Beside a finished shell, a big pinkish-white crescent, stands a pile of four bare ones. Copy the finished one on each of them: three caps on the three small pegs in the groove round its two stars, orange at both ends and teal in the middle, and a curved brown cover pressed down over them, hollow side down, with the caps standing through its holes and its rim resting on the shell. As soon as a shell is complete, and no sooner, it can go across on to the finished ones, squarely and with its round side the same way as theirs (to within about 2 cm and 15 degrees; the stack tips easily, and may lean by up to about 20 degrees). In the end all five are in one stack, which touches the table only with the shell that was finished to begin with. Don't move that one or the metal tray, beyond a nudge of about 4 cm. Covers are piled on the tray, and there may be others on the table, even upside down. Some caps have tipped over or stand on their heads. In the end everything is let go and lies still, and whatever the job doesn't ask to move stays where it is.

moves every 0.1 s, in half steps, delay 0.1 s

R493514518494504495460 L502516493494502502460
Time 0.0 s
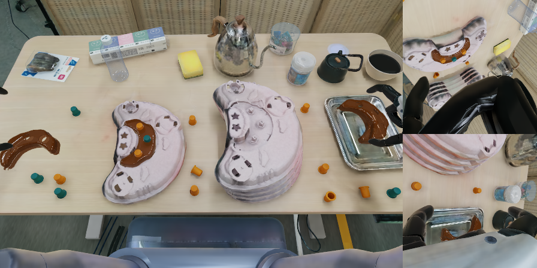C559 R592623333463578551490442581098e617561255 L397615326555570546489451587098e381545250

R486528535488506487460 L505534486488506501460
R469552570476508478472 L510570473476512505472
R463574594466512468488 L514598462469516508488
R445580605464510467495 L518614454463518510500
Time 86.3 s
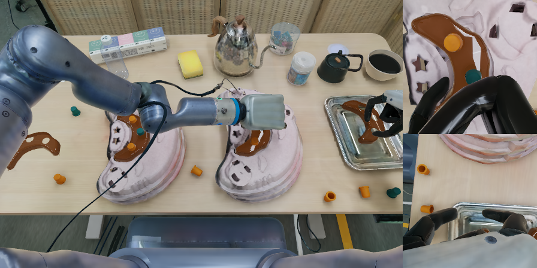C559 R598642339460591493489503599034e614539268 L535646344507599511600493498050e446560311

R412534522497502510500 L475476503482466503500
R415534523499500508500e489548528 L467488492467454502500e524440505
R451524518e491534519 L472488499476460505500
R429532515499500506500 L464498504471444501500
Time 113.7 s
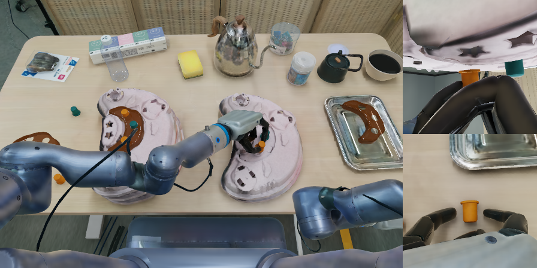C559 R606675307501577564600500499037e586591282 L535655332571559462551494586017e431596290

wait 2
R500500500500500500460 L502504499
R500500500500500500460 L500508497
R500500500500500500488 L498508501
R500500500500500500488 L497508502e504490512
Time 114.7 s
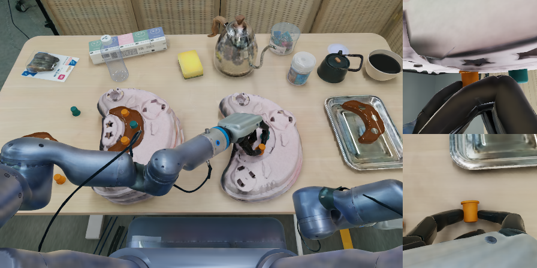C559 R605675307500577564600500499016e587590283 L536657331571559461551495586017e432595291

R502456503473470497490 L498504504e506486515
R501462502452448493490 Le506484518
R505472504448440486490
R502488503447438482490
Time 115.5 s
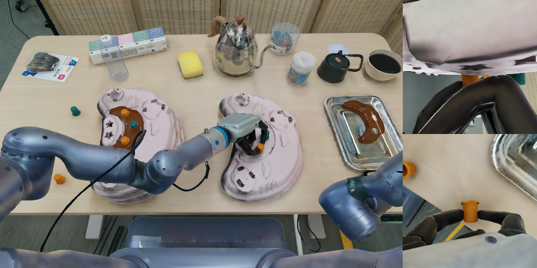C559 R607666307501600501575499566016e585574297 L535657332571559461551495586017e433592294

R494502502466436453490
R495502504471436450490
R493508500477436448490
R494510502483436446490e450580452 Le509482516
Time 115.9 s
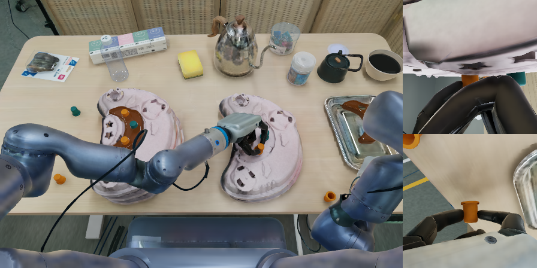C559 R607666308539591485537499593016e572583298 L535657332571559461551495586017e434591295

R492520499490446455490e469578438 Le510482517
R494528495496458464490
R495530496497476480490
R492532496499492496490
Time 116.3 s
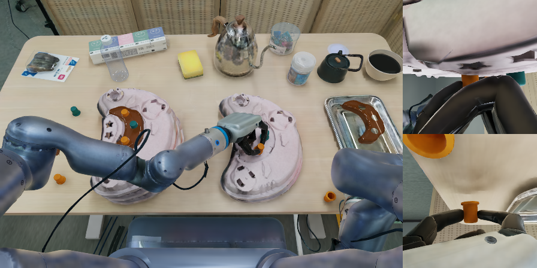C559 R607670308568573498503500600016e565597287 L535657332570560461552494585017e435590297

R497518500e516510481
R498508497e517504490 Le507490510
Le506490508
hold
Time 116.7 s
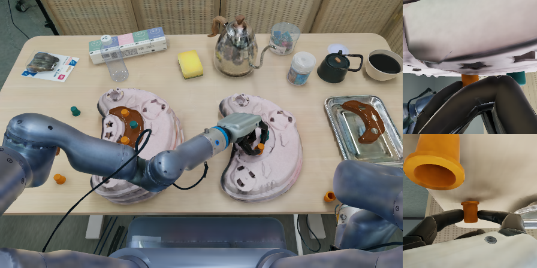C559 R606673308569572499501500600016e566599284 L535657332571559461551494586017e435589297

hold
hold
hold
hold
R500500500502500499531 L500500500500500500524
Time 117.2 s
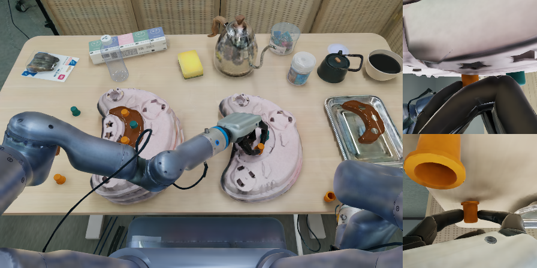C559 R606673308569572499501500600016e566599284 L535657332571559461551494586017e435588298

R500500500500500500531 L500500500500500500524
R499500498500500500519 L500500500500500500515
R499500498500498500505 L500500500500500500505
hold
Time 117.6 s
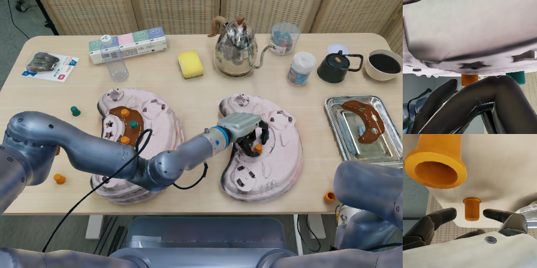C559 R606673308570572500501500600036e566599284 L535657332571559461551494586030e435588298

hold
hold
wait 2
R498480501500500503500 L493480500501498502500
R498460501 L486462501
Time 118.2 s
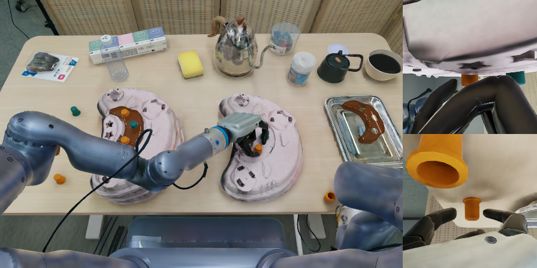C559 R606673307569572500500500600036e567598284 L535657332570560462551494586030e434587298

R494444505501500529500 L442454505504490509500
R484442502501500559500e576420553 L397456509507482517500
R490454503498500558500e583420538 L371468513509476518500
R494474502499502556500 L365476515508476521500
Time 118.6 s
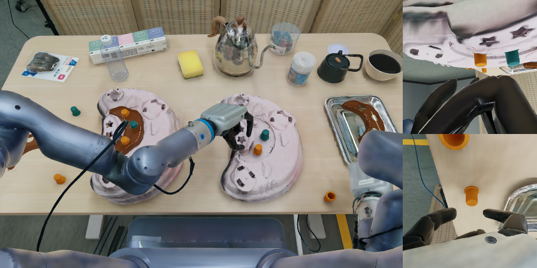C559 R602664308545589501500499600036e575589292 L521648333568567470545494589030e426580301

R500502497498500531500 L363482513507476522500e445458496
R508518497499500508500 L363486513508476521500e450462492
R499518498 L362490512508476524500
R499506498 L365490512506478525500
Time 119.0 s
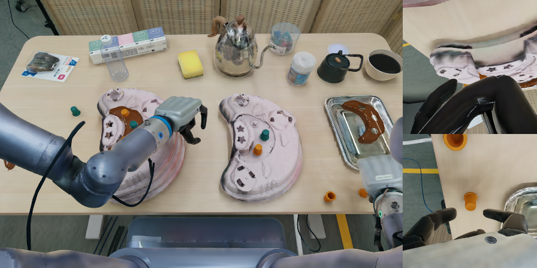C559 R601664308526597500501500600036e583583293 L493644336560579485531494595030e415572300

L365490512505478524500
Re512494496 L364492511505476524500
Re514494495 L364490511503476525500
R503498500 L365490509502478526500
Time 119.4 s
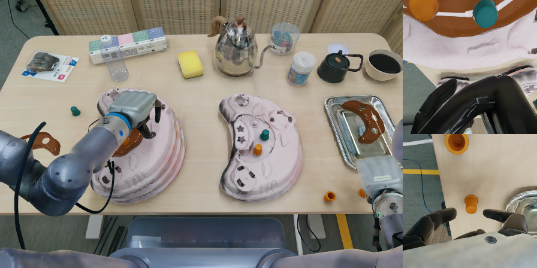C559 R601664308526597500501500600036e583583293 L465642339546589498516494599030e405565296

L364490511501478524500
L364492508501478524500
L364492508501476524500
L367492508498476524500
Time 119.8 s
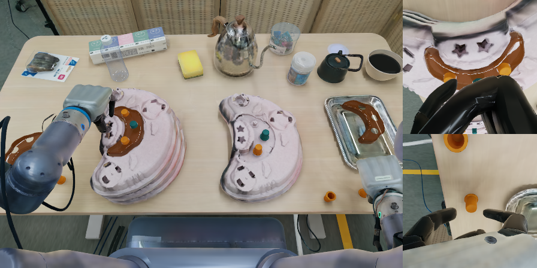C559 R601664308526597500501500600036e584583292 L437639341529596505501494600031e399556291

L363490509496478525500
Re514496495 L364492508496478525500
Re515494494 L364498508496478525500
L367504508495478524500
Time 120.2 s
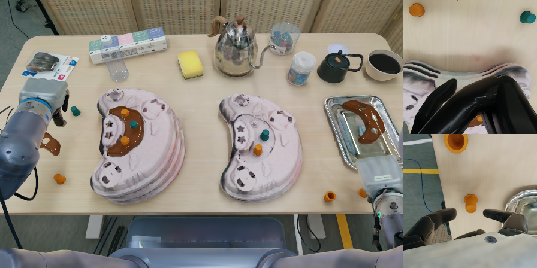C559 R601664308526597500501500600036e585582292 L409637344510599507486494599031e395549288

L370522506492478523500
L373536506492478523500
L390566502491480519500
L404586501492484516500
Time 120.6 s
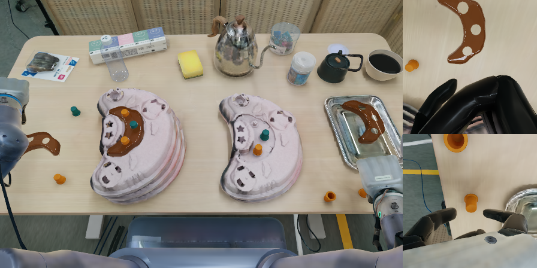C559 R601664308526597500501500600036e586582292 L381641347491600504471494596031e395551288

L446598495493492508500
Re515494494 L481596494497496502500
Re515494494 L504574495
L508546497
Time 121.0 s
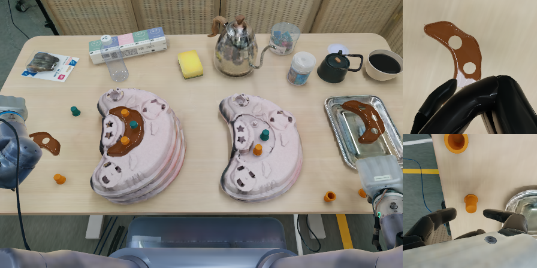C559 R601664308526597500501500600036e587582291 L371659347485599500465494594031e398565288

L503522498
L503510498
L503504498
L503504498
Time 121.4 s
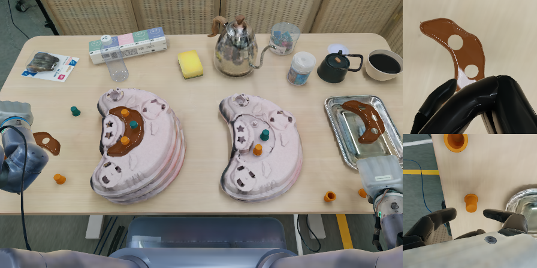C559 R601664308526597500501500600036e587581291 L371663347485599500465494594031e399569288

L503504498
L503504498
L502504499
hold
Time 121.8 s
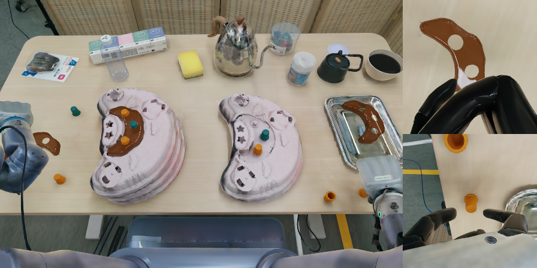C559 R601664308526597500501500600036e588581291 L371663347485599500465495594031e399570288

hold
hold
hold
R513506501 L500512500500500500530
R526512501 L500524500500500500530
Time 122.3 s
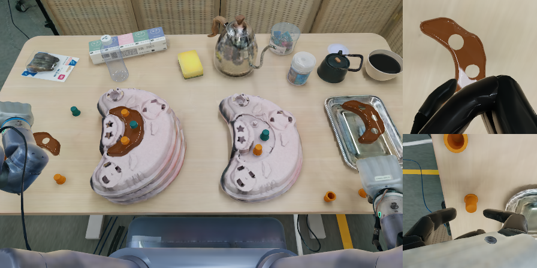C559 R601664308526597500501500600036e588582290 L371663347485599500466495594038e400570288

R526530501 L503540498499500498515
R517546503 L502548499499500498505
R504540499 L503538498
R500526500 L503524498
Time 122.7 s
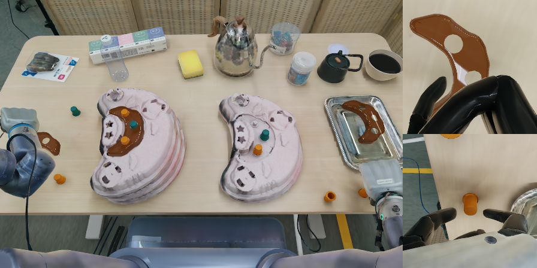C559 R606671308526597500501500600036e589584288 L371671347486599500465495594057e402576287

R498512501 L500510500
R497506500
hold
hold
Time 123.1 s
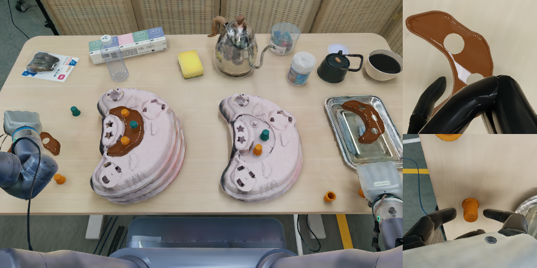C559 R606673308526597500501500600037e588585287 L371673347486599500465495594057e403579287

hold
hold
R500500500500500500460 L500500500500500500460
R500500500500500500460 L500500500500500500460
R500500500500500500488 L500500500500500500460
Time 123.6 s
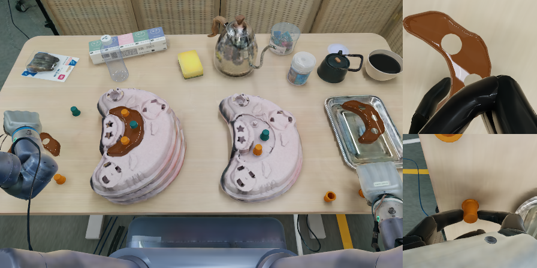C559 R606673308526597500501500600016e588585287 L371673347486599500466495594046e403579287

R500500500500500500488 L500500500500500500460
R500500500500500500488 L500500500500500500460
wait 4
R497482502
R492462506
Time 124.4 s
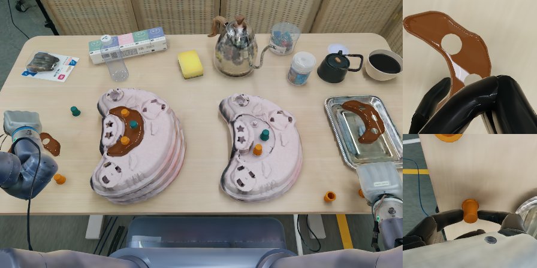C559 R605673308526597500501500600016e588585288 L371673347486599500466495594046e403579287

R461442531503502500490
R427434553504504502490
R401442568506504505490
R395454570506506505490e461468541
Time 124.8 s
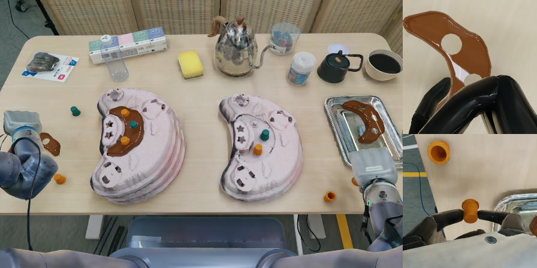C559 R596662314525597500503499600016e584579295 L371673347486599500466495594046e403579287

R390462570506506505490e457474536
R390462573508508507490
R387462573506506505490
R386464571505506506490
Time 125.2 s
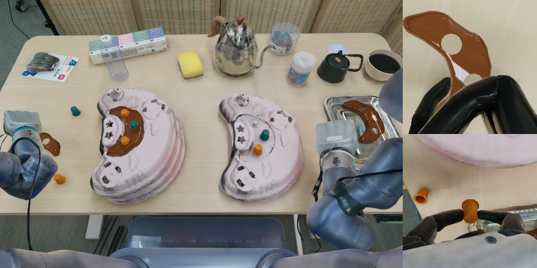C559 R575654329524597503508495600016e574573303 L371673347486599500466495594046e403579287

R386464571508506507490
R386464571508506507490
R388476570506506505490
R387486573506506505490
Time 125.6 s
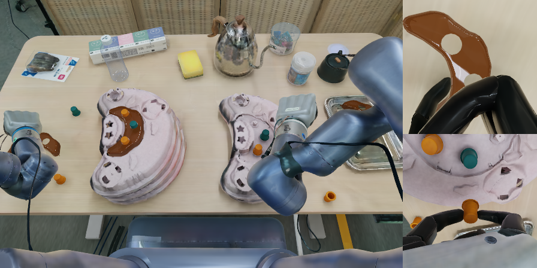C559 R552647343521598506513491599016e560570307 L371673347486599500466495594046e403579287

R413516554505504504490
R437538539504502505490
R471542514
R489532505
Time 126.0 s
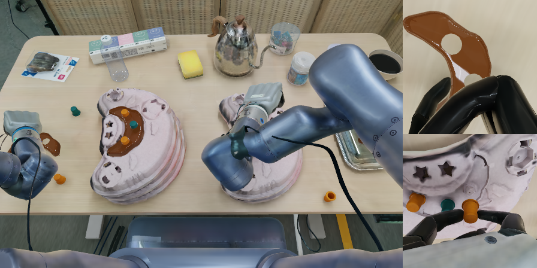C559 R537651353519598508516489598016e548572306 L371673347486599500466495594046e403579287

R500516500
R500506500
hold
hold
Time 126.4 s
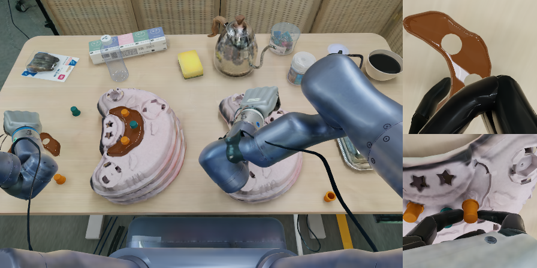C559 R536654353518598508516489598016e547575305 L371673347486599500466495594046e403579287

hold
R500502500
R498506501
R498506501
R498506501
R497506502
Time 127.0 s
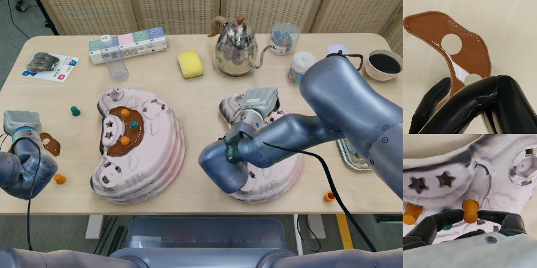C559 R536655353519598508516489598016e546575305 L371673347486599500466495594046e403579287

R497506502
R498504501
R498504501
Re490494500
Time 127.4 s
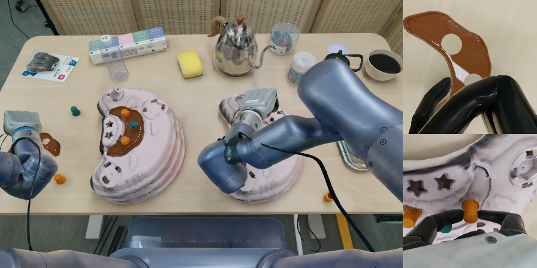C559 R536656354518598508516489598016e546576304 L371673347486599500466495594046e403579287

Re491494502
hold
R500498503
R500498503
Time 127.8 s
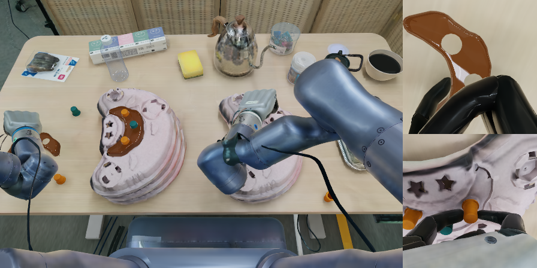C559 R536657353518598508516489598016e545576304 L371673347486599500466495594046e403578287

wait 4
R501498502500500500524 L500478500
R501500502500500500524 L500458500
R500500500500500500515 L515418504501506502490
R499500498500500500505 L537392503501514502490
R502480499 L569396506503526500490
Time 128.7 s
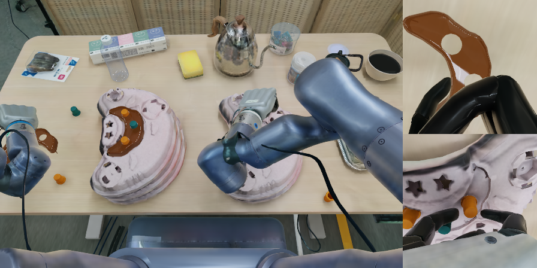C559 R536657354518598508516489598029e545575305 L375662346486599499469497595046e399569288

R503462498 L592410504504534502490
R540446490500496510500 L616432502501540502490
R576444479500492517500 L618444502501542502490
R613458472499492518500 L626460502503544500490
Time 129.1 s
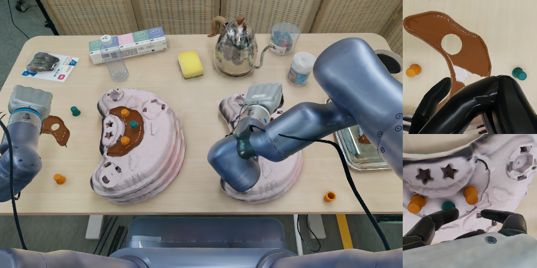C559 R540649352513599509514490599030e553569307 L395646346486599503494496600046e397556290

R615476470498490521500 L628470503503546500490
R621488466497490520500 L633476502502546499490
R621488466497490520500 L636478499502546499490
R621490466494490519500 L636480499502546499490
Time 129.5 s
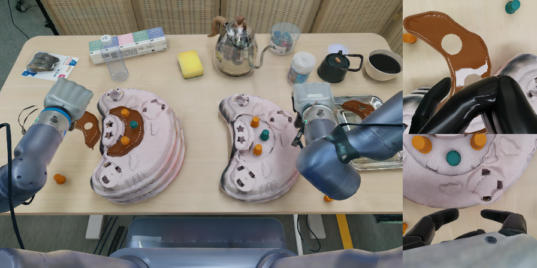C559 R561644347495599509507491599030e580556305 L422641346488599508526495596046e400554294

R623490464494490519500 L636482499502546499490
R624488463496492518500 L638482498500546500490
R627490464496492518500 L638482495500548500490
R628490465495490516500 L639480497502548499490
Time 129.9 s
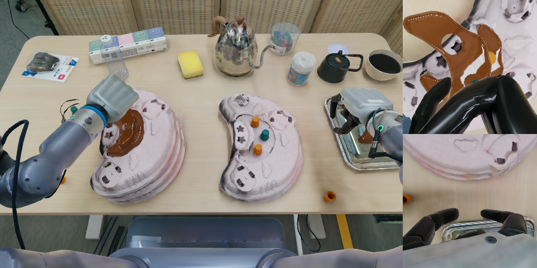C559 R583641340477597506501494600030e601542291 L449637345491599512556495583046e408552300

R632490463493490515500 L636482497500546500490
R630490464495490514500 L639482497500546500490
R627492464495488514500 L636480499502548499490
R609494470495490511500 L636480497502548499490
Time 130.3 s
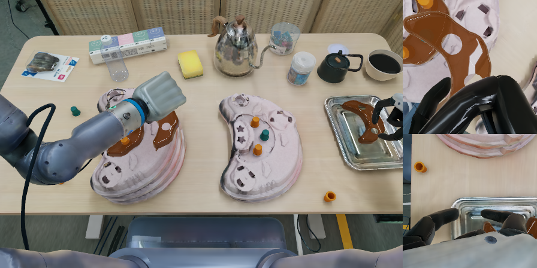C559 R606639334460592501495497600030e610537278 L477634345496599514580495560046e418547306

R591498473495490506500 L635480498501548502490
R556500481496492505500 L636484497500548500490
R538502487498494501500 L636488497503548500490
R512502493 L635502495503546500490
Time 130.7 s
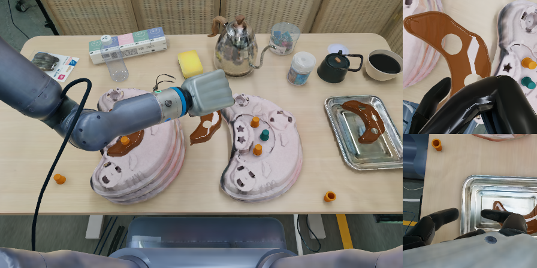C559 R622637330454589496490500600030e613544274 L505630345501599515595494531046e428543309

R506502495 L633512492501548502490
L604530493501538502490
L576542496504530502490
R498502497 L538542494504516502490e532540504
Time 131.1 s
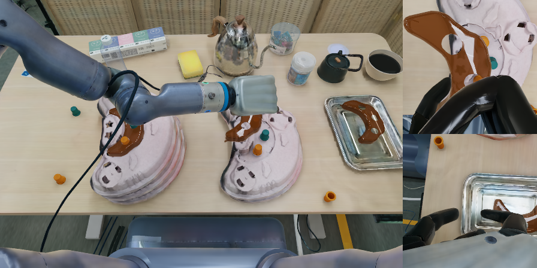C559 R624637330455589495489500599030e613546273 L529634344506599513600493504046e437549311

R498502497 L512532499507506502490e520524500
L502516499
hold
hold
